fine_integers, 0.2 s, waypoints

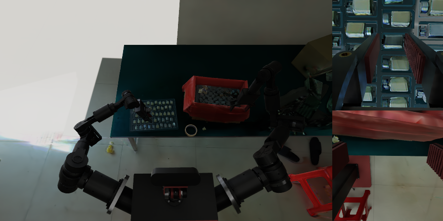R 452 -437 240, 2 0 -100, -1 -100 0, 86. L 499 140 35, 3 -32 -95, -100 -8 0, 32. Camera -127 37 1301, 48 -1 -88, -1 -100 1
45164,-43681,24028,-31366,167,-294,8560,49920,14047,3479,21307,-19712,3482,3153

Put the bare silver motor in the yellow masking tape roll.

45171,-43687,24027,-31368,175,-297,8560,49928,14028,3205,21315,-19708,3456,3232
